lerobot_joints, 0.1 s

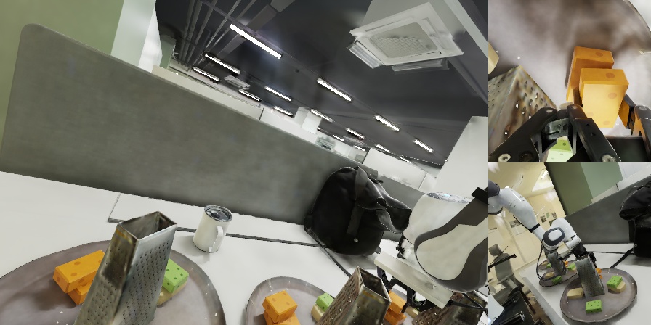R joints 19 38 -33 -130 3 169 67, 524 -209 52, 6 -35 -93, 98 22 -2, 41. Camera 312 513 346, 88 -45 -16, -37 -86 36
{"j1.pos": 19.0, "j2.pos": 38.3, "j3.pos": -32.6, "j4.pos": -130.1, "j5.pos": 2.6, "j6.pos": 169.5, "j7.pos": 67.1, "grip.pos": 46}

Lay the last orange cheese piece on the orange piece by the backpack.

{"j1.pos": 19.0, "j2.pos": 38.3, "j3.pos": -32.2, "j4.pos": -132.4, "j5.pos": 3.0, "j6.pos": 172.6, "j7.pos": 67.6, "grip.pos": 0}
